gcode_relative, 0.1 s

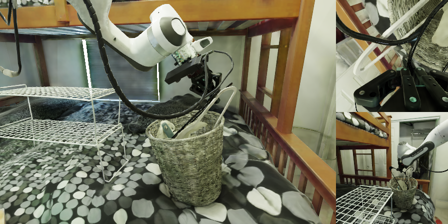R 769 -22 349, 45 -33 -83, -15 89 -44, 7. Camera 219 -467 524, 58 76 -30, 79 -61 -1

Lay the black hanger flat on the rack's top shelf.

G91 G1 X3.3 Y0.1 Z16.3 A0.0 B0.0 C0.0 S0.3
